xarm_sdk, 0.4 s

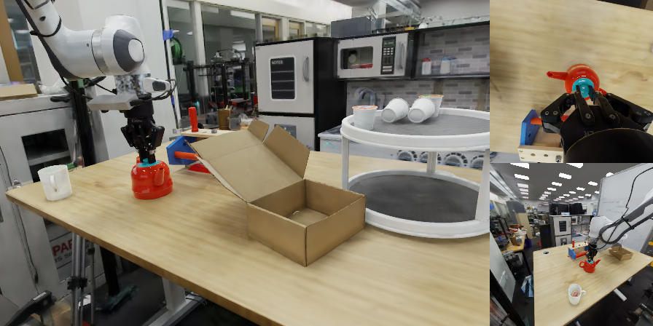R 552 242 99, 0 0 -100, -7 100 0, 26. Camera 4 -434 326, 79 53 -30, 53 -84 -8
arm.set_servo_cartesian([551.6, 242.3, 99.2, -179.9, 0.1, -176.1])
arm.set_gripper_position(254)

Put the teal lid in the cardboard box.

arm.set_servo_cartesian([549.9, 232.3, 144.5, -180.1, -0.5, -176.1])
arm.set_gripper_position(1)
